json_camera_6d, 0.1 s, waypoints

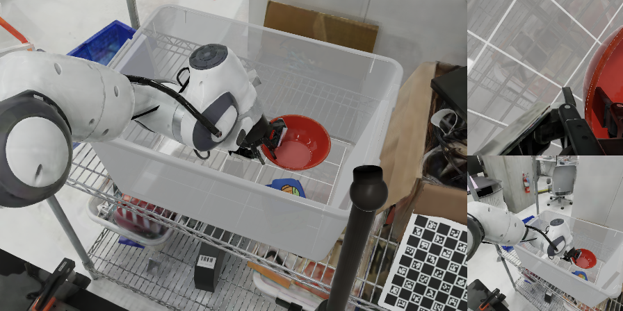R 75 1 1084, 34 49 80, 90 -43 -12, 25. Camera 907, 0 -60 -80
{"arm": {"position": [0.075, 0.001, 1.084], "rotation": [-0.286, -0.756, 0.589, 0.895, -0.430, -0.116], "gripper": 0.025}}

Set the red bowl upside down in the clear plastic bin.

{"arm": {"position": [0.076, -0.003, 1.087], "rotation": [-0.290, -0.766, 0.574, 0.894, -0.431, -0.123], "gripper": 0.000}}
